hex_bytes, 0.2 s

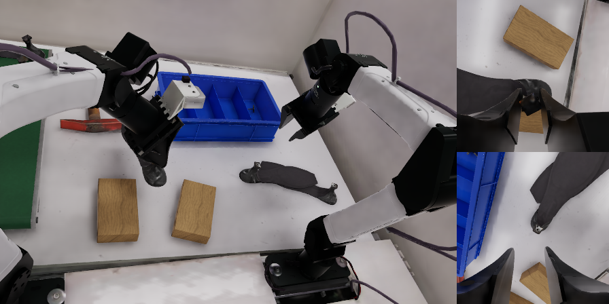R 326 536 648, 14 92 37, 64 20 -74, 36. L 35 541 487, 71 68 18, 41 -19 -89, 20. Camera 715, 22 69 69, 95 -30 0

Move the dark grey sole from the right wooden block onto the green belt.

7BF7F88137C88139179627AF74376E8CB821748FFF
